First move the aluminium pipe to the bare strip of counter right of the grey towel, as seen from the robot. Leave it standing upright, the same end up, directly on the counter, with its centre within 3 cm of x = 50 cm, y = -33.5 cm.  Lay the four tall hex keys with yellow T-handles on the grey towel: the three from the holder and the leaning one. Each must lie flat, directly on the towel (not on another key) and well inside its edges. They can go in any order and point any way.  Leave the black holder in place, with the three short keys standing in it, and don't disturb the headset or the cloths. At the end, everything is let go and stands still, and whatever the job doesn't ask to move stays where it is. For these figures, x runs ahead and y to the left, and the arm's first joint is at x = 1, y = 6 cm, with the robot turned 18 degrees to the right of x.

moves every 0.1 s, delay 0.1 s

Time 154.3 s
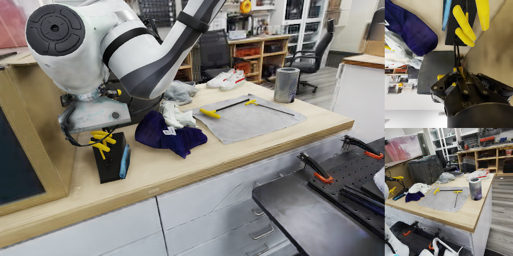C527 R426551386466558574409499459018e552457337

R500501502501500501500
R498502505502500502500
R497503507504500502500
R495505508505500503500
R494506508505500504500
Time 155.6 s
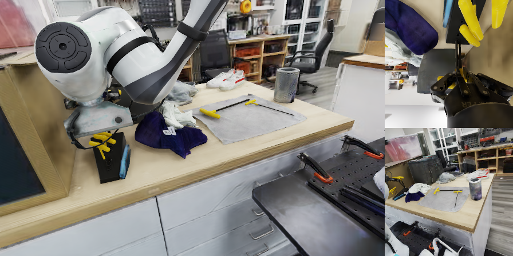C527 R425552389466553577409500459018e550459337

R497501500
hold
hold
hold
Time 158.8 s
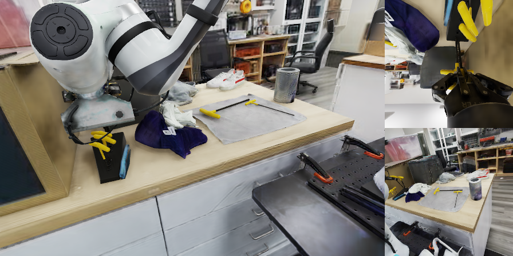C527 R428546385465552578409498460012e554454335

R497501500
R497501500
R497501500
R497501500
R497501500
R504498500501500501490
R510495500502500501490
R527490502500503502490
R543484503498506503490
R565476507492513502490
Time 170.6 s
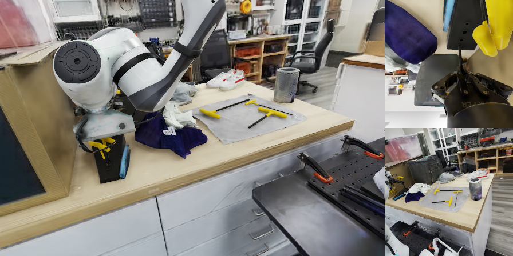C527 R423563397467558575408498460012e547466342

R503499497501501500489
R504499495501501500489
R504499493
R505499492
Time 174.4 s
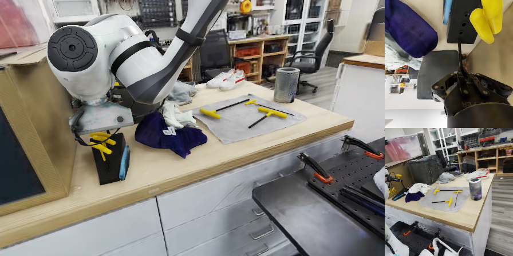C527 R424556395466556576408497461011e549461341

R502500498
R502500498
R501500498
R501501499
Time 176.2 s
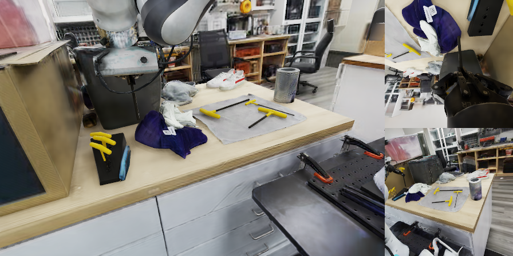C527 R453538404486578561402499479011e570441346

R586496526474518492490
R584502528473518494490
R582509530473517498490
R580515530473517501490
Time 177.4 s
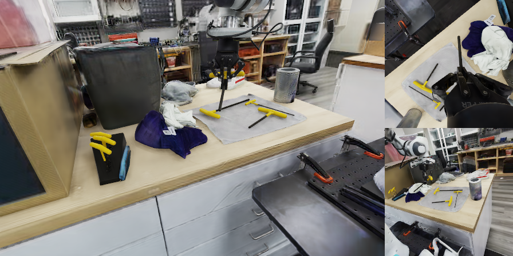C527 R527556426487596474404495529011e595433359

R540560532482513508490
R528564529486510506490
R513560525492507503490
R504555522495504501490
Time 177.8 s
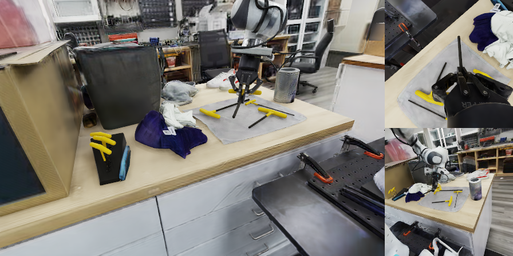C527 R542572430474587459409492541011e595439372

R499543521498503499490
R497534522500503499490
R498525522502503499490
R498519522502503498490
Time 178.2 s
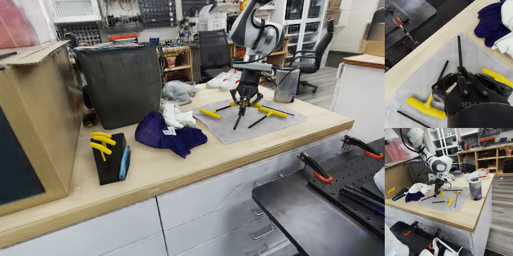C527 R542584430472585454409493542011e592445380

R499514521502504498490
R500511521502504498490
R500509520502504498490
R501508520503504498490
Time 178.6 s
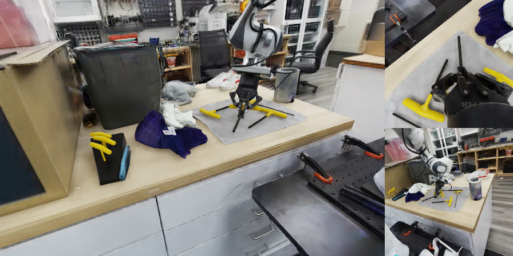C527 R542586431472584454409493542011e591447382

R501508520503504498490
R501508519502503498490
R501507516501503498490
R502506512500503498490
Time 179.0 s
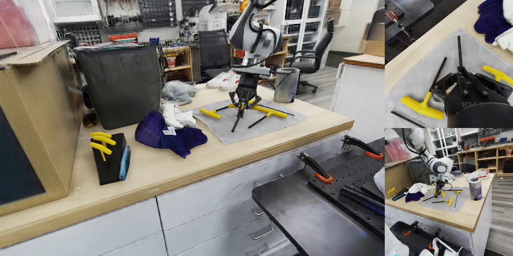C527 R542587433472585456410492542011e591448382

R502504507500502498490
R501502503
hold
R501498499
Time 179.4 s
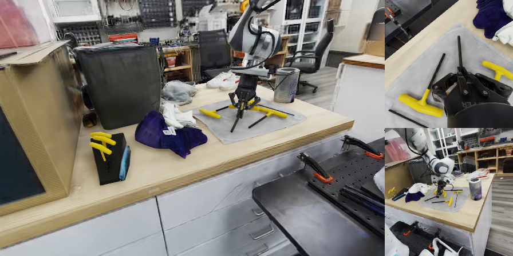C527 R542589436472586457411493544011e591450384

R501498498
R501498498
R501498498
R501498498
R501498498
R501498498
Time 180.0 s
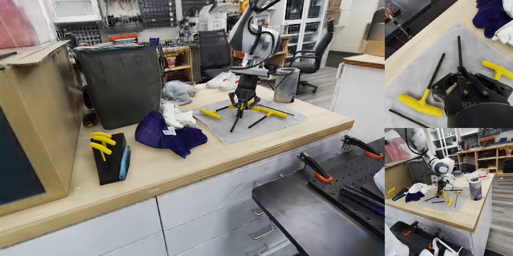C527 R542589436472586457411493544011e591450384

R501498498
R501498498
R501498499
R502498499
R502498499
R501499498
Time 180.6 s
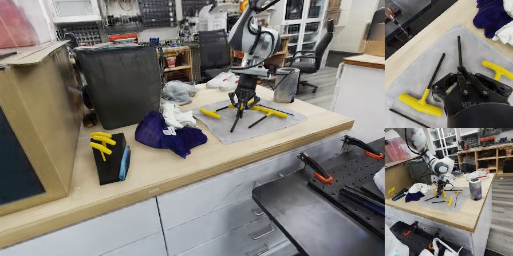C527 R542589436472586457410493544011e590450384

R501499497
R501500497
R501500497
hold
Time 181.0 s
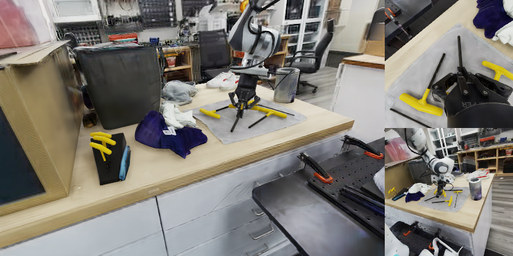C527 R542588436473586457410493544011e591449384

hold
hold
hold
hold
R500500500500500500540
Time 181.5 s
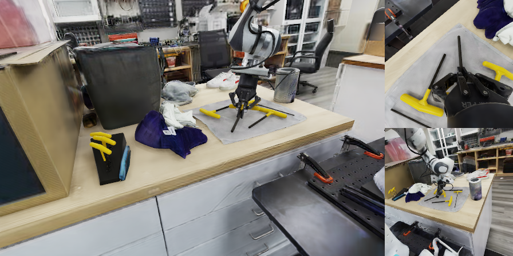C527 R542588435473586457410493544011e591449383

R500500500500500500540
R500499500500500500540
R500500500500500500540
R501494500500500500540
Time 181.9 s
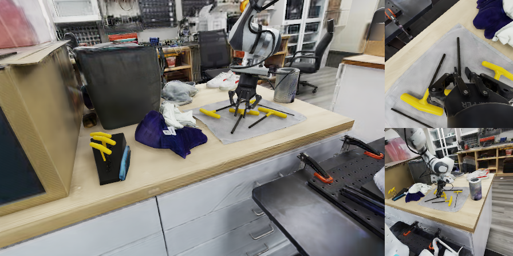C527 R542588436472586457410493544036e591449383

R501488501500500500540
R502471503500500500537
R504456504500500500528
R505440506500500500518
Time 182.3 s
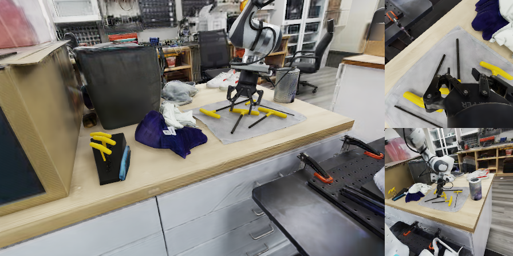C527 R542585436472586457410493544070e591448382

R505430507500500500508
R505432507
R504437507
R503451507
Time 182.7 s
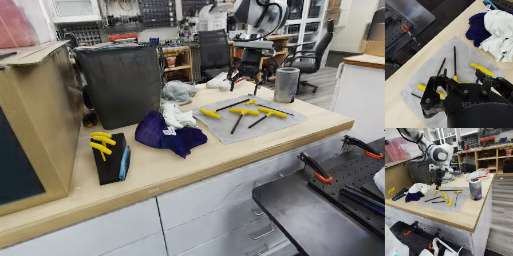C527 R544564438472586457410492544088e596439374

R502462507
R501476506
R501485506
R500493506
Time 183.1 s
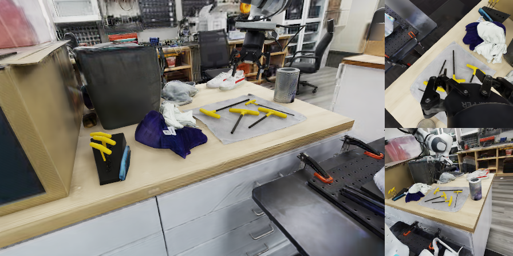C527 R545551438472586458411492544088e600435368

R499498506
R499500506
R499500506
R499500506
R499501506
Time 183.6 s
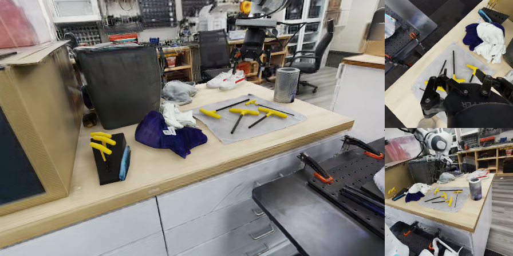C527 R545549438472586457410493544088e600435368

R499502506
R499503505
R499504503
R500503502
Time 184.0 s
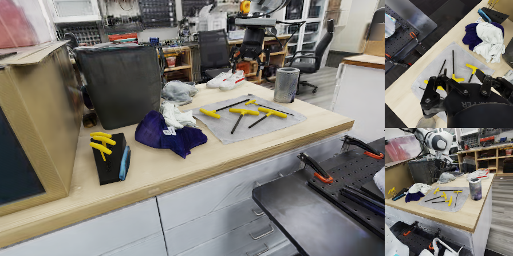C527 R545549440472586457410493544088e600435369

R500502501
hold
hold
hold
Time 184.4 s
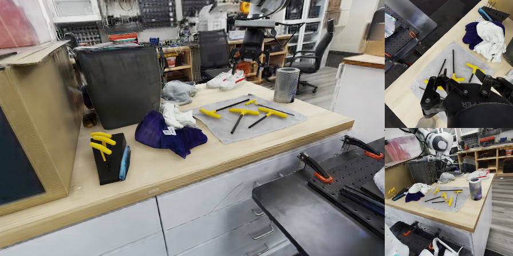C527 R545550440472586457410493544088e599436370

hold
hold
hold
hold
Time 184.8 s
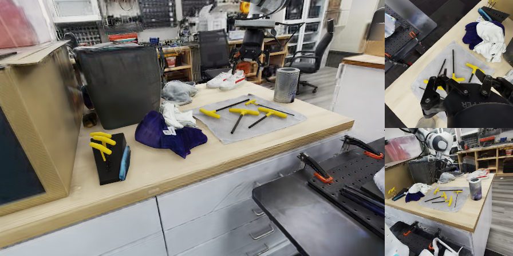C527 R545550440472586457410493544088e599436370

hold
hold
hold
hold
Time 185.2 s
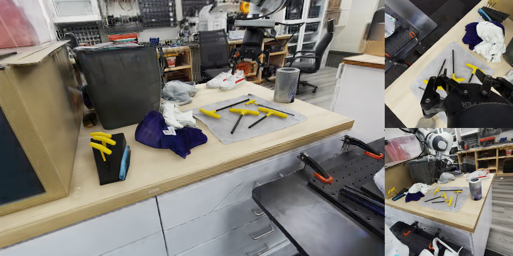C527 R545550440472586457410493544088e599436370

hold
hold
hold
hold
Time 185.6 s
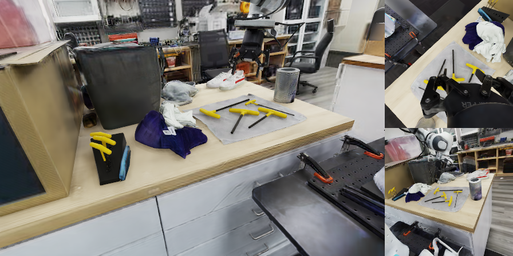C527 R545550440472586457410493544088e599436370

done
